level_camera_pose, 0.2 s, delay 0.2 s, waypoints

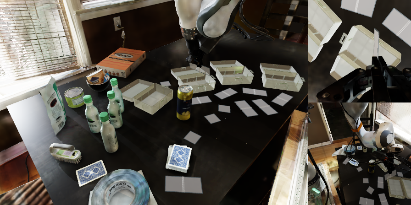R 185 376 771, 27 91 31, -64 41 -65, 5. Camera 546, -2 60 80, 100 3 0
R546594443527591531436541435005

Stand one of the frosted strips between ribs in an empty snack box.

R551598455514598513431519431000
